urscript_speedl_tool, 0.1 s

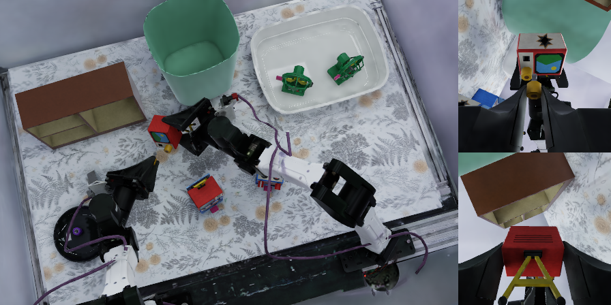R -142 1241 360, -75 40 52, 23 90 -36, 76. L -199 1230 264, 24 29 93, -24 -91 34, 17. Camera 1387, 0 97 23, 100 0 0

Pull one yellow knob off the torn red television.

speedl(in_tool([-0.002, -0.005, -0.001, 0.02, -0.01, -0.02]), a=5) # right
rq_move(157) # right
speedl(in_tool([0.004, 0.004, 0.000, 0.01, 0.02, 0.03]), a=5) # left
rq_move(255) # left
